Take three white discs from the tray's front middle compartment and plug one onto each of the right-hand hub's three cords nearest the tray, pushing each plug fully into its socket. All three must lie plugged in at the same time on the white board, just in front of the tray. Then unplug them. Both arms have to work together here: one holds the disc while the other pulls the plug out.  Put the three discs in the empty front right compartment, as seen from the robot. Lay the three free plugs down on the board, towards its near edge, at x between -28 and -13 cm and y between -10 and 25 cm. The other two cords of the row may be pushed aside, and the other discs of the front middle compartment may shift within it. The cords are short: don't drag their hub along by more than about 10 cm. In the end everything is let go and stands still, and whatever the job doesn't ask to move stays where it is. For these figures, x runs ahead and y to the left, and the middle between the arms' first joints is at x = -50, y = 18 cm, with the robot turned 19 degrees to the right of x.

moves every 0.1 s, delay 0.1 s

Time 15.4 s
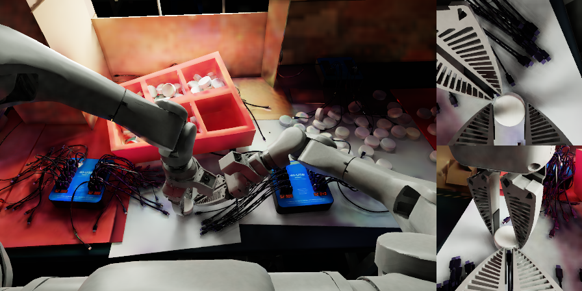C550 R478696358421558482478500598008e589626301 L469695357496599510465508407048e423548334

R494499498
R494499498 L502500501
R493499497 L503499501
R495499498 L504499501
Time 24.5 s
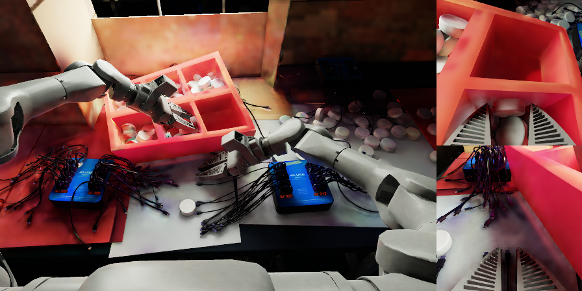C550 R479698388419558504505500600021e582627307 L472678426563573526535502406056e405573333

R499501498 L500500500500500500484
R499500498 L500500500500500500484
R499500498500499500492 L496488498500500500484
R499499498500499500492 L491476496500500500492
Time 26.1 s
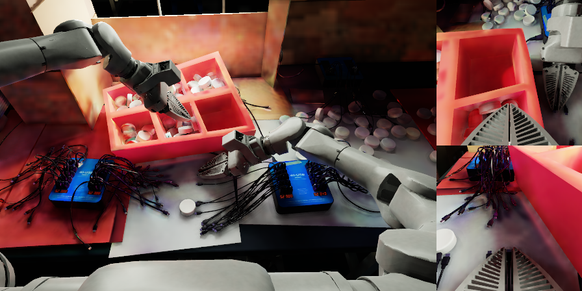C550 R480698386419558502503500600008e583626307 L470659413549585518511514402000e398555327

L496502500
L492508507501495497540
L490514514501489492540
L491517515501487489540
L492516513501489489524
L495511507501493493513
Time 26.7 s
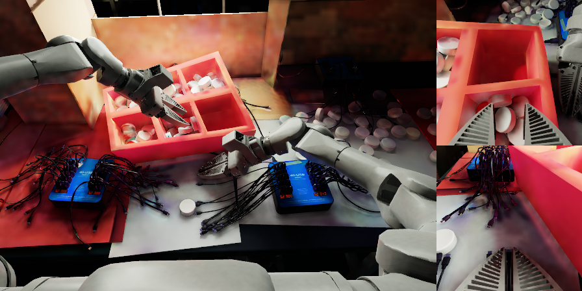C550 R480698386419558502503500600008e583626307 L466664418555579527526514404049e393560325

L496509507501494495505
L500506508501495494500
L499508507500495495500
L498505505500496497500
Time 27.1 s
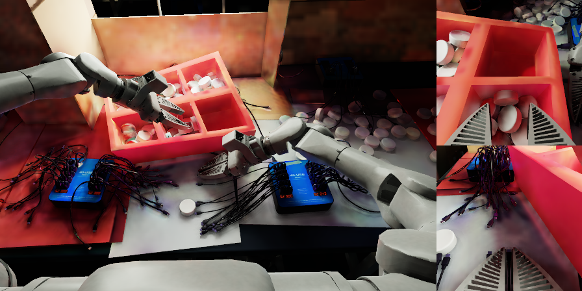C550 R480698386419558502503500600008e583626307 L465668421558575532534513407057e391565324

L501503503
L503502503
L504503503
L505503504
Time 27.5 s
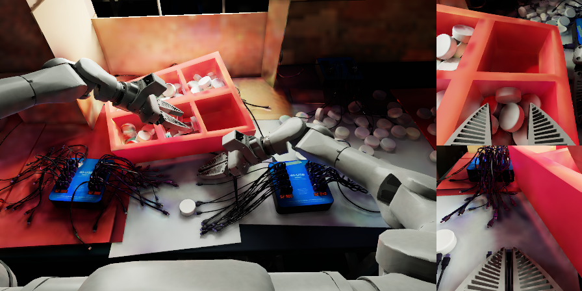C550 R480698386419558502503500600008e583626307 L465670421559574533536513408057e391567324

L505503504
L505502504
L503501503
L502499502
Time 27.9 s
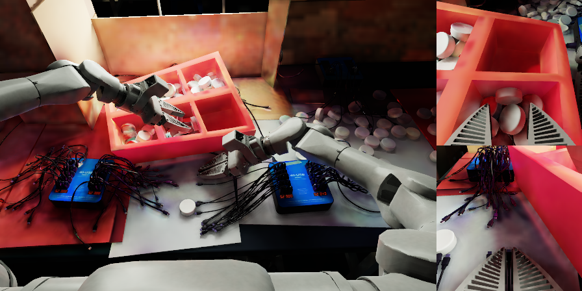C550 R480698386419558502503500600008e583626307 L466672422559574533536513408057e392568325

L502498502
L502498502
L502498502
L502498502
L501498501
hold
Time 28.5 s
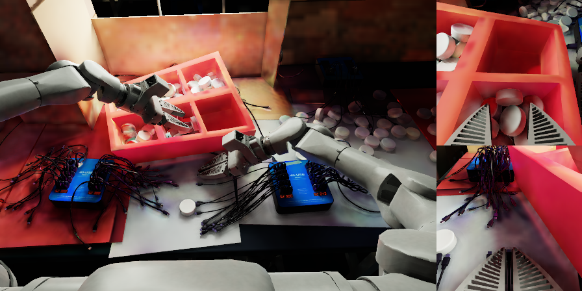C550 R480698386419558502503500600008e583626307 L466672423559573534537513408057e392568325

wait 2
L505503502
L509506504
L510508503
L506505501
L504504501
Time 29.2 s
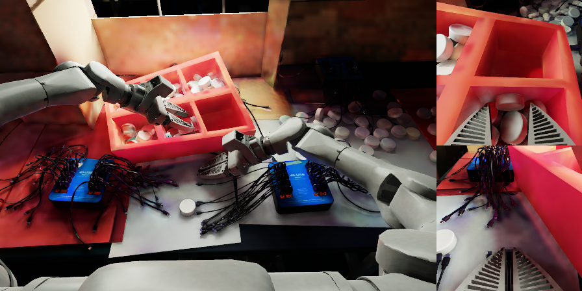C550 R480698386419558502503500600008e583626307 L469674424559573534537513408057e394570327

L504504502
L505504502
L505504502
L504504502
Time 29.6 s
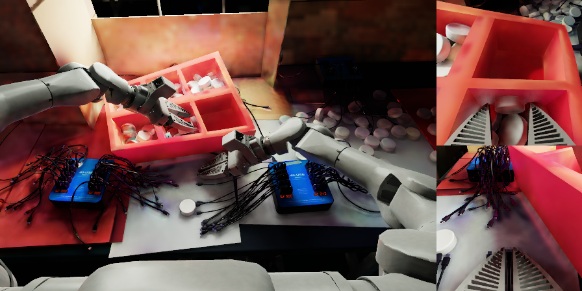C550 R480698386419558502503500600008e583626307 L470675425559573534537513408057e396570328

L504504501
L503504501
L502503500
hold
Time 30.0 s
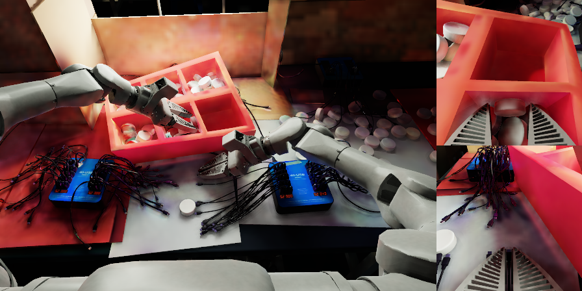C550 R480698386419558502503500600008e583626307 L472676425559573534537513408057e397571329

hold
hold
R501494500500499500493 L502503501
R503488500500498500493 L503504501
R505492502500491500493 L502503501
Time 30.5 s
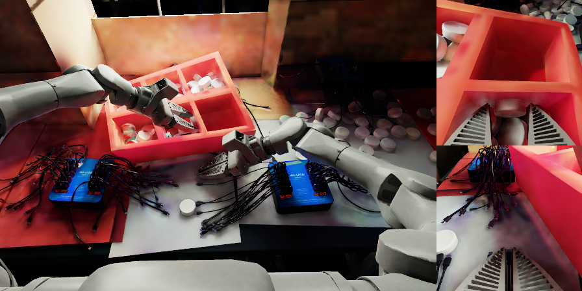C550 R480696386418558501502500600008e582626308 L472677426559573534537513408057e398572329

R506498504501485499493
R502499506502490499493 L501500500500501500492
R498497505 L501500499500501500492
L501500499500501500484
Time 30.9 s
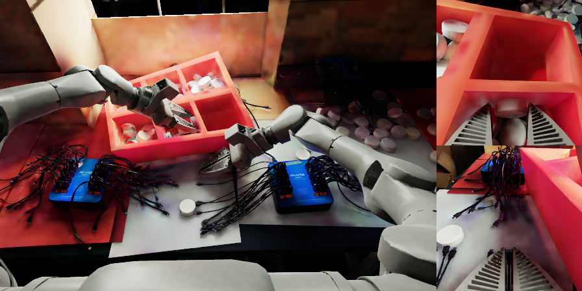C550 R481695387419558491489499599008e576625314 L472678426559573534537513408053e399572329

L501500499500500500484
L499499499500500500484
L499499500500500500484
L499500500500500500492
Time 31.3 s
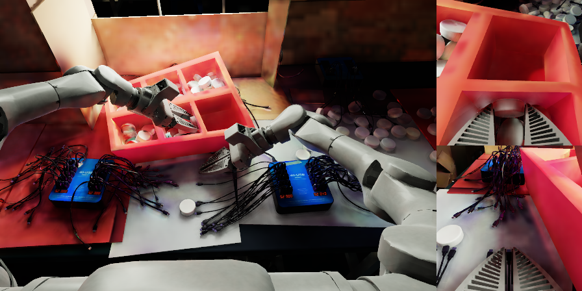C550 R481695387419558491489499599008e576624314 L472678425559573533537512408045e398572329

L499500500500500500492
L499500500500500500492
hold
hold
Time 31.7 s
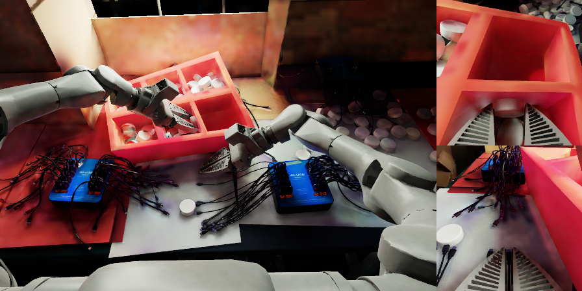C550 R481695387419558491488499599008e575624314 L472677425559573533537512408045e398572329

hold
L498490499
L496479498
L495474495500501502490
L495474492501503503490
L494476485502507508490
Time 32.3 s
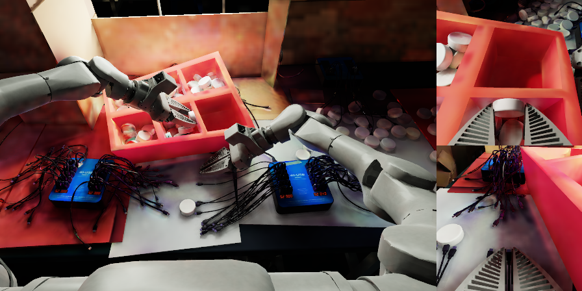C550 R481695387419558491488499599008e576624314 L472669424559574533535513407045e395567327

L492479480502511514490
Re504495502 L495478477503513515490
Re504494503 L496479475503513515490e497476493
R501495506 L496485472503513515490e497480494
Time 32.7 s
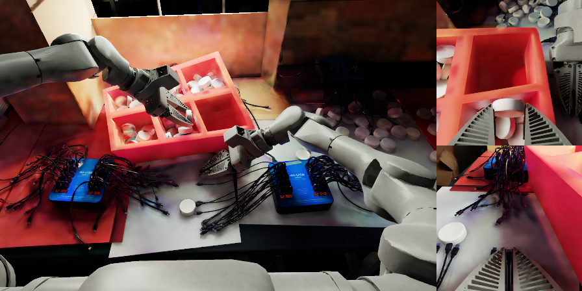C550 R481696386420559490488500599008e576624314 L470661416550582527518521404045e394557325

L497491472503512515490
L496496471502512515490
L497496470503513515490
L497498469503513515490
